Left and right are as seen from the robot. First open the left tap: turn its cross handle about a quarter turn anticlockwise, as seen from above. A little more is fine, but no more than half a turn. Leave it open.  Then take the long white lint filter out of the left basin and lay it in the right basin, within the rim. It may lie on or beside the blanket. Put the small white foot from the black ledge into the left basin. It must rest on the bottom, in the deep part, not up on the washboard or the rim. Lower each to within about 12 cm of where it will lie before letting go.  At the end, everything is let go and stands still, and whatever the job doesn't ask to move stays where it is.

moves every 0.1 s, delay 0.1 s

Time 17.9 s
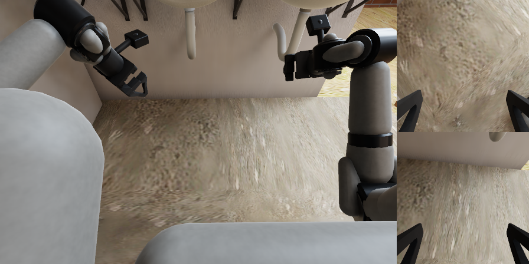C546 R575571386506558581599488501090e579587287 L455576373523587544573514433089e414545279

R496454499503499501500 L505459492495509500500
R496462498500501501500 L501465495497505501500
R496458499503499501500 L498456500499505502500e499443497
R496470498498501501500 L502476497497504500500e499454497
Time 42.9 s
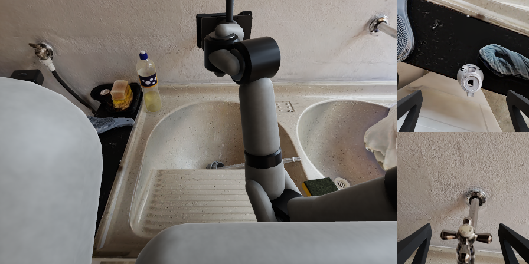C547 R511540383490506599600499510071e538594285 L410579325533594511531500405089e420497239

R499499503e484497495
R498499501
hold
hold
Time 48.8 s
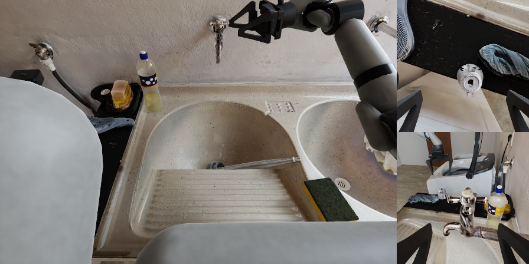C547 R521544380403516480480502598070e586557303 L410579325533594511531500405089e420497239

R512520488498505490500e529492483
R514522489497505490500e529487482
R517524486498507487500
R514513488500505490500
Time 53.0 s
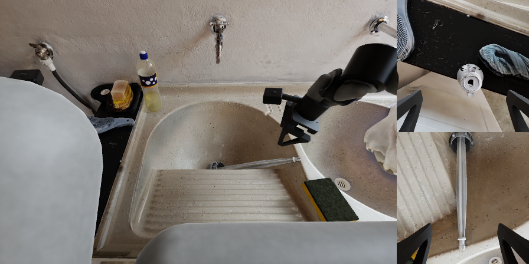C547 R556602344472595511535500594070e618536273 L410579325533594511531500405089e420497239

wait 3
R500503500500500498478
R500508500499500497478
R498520498497500495490
R499528497496499492500
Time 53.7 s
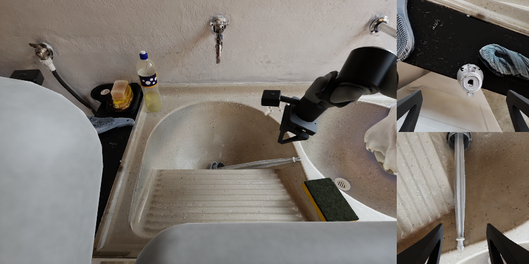C547 R557605344476597511536498593046e616538274 L410579325533594511531500405089e420497239

R496533495495498491500e487509518
R496532497496499491500e485509519
R497523502498499493500
R497520502499499495500
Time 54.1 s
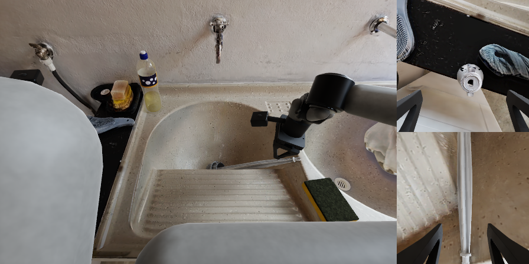C547 R557619342489599504535500594047e612543281 L410579325533594511531500405089e420497239

R498520499498499496500
R498520497498499497500
R498515498498500497500
R499513498
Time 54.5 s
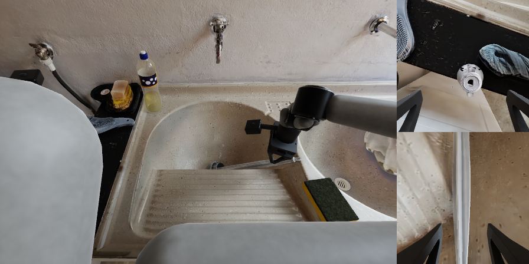C547 R557626343495600503534499594047e608546284 L410579325533594511531500405089e420497239

R499511498
R499510498
R499509498
R497509498
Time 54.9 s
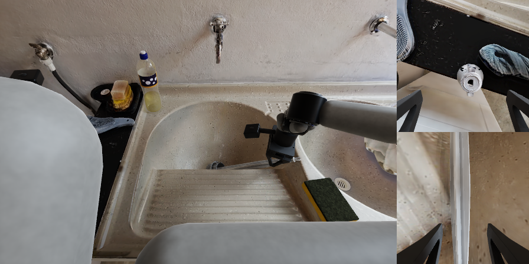C547 R557630343497600502536499593047e607549285 L410579325533594511531500405089e420497239

R498506498
R498506498e498497502
R498506498e498497503
R498503498
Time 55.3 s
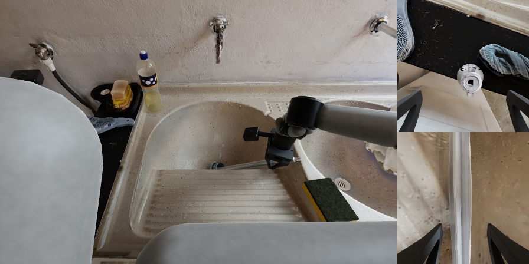C547 R557633342497600502535499594047e607550285 L410579325533594511531500405089e420497239

R496499500
R496499499
R497500499
R497500499
R498500498
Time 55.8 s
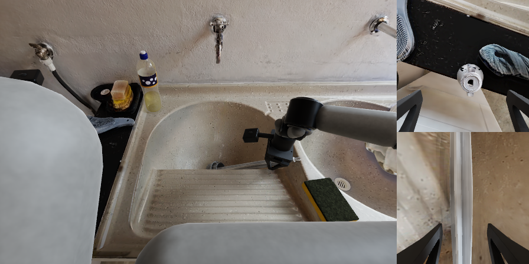C547 R557634343497600502535499594047e606549286 L410579325533594511531500405089e420497239

R498499498
R499499499
hold
R499499499500499500460
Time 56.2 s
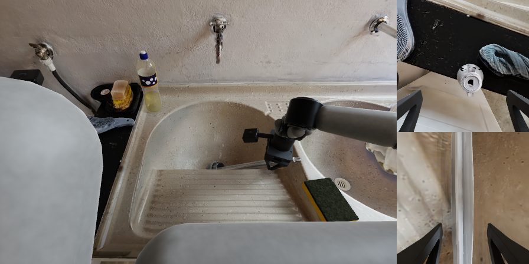C547 R557634343497600502535500594047e606549286 L410579325533594511531500405089e420497239

R499499499500500500460
R500499499500500499468
R501498500500500499480
R500499500500500500480
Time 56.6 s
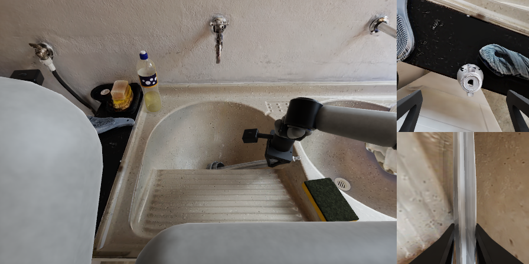C547 R557634342497600502534500594021e606549286 L410579325533594511531500405089e420497239

R500499500500500500480
R500495501
R500491502
R501481502
R500472502
R502461503501501504490
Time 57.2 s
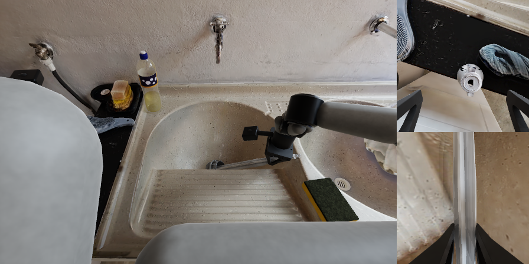C547 R556630343497600502534500594021e607547285 L410579325533594511531500405089e420497239

R504455502503502506490
R508450502505503509490
R508449500505503511490
R512450499505504511490
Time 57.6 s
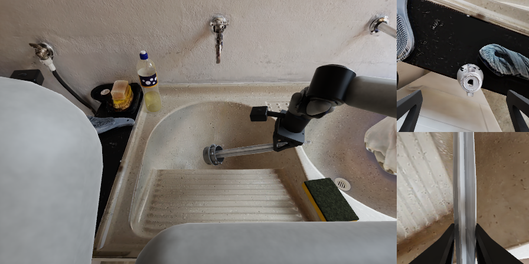C547 R556612343485599506537500593021e612537280 L410579325533594511531500405089e420497239

R514454496505505512490e515461466
R523462493504508510490e512456461
R533465494504511507490
R537471496505511504490
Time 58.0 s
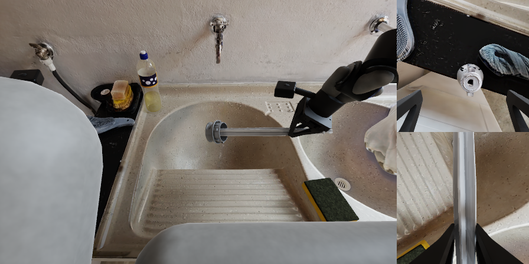C547 R562595341470594513545502589021e618524267 L410579325533594511531500405089e420497239

R535481494504511502490
R530487493502510501490
R519491496501506501490
R515492497501505501490
